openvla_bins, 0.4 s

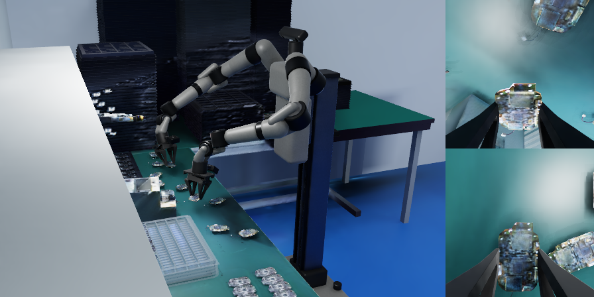R -236 61 2080, 27 96 1, -79 23 -57, 36. L -98 176 1749, -12 98 18, 85 19 -49, 36. Camera 829, 0 -94 -34

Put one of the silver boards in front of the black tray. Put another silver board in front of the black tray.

112 125 133 127 165 143 66 108 113 168 128 143 134 67
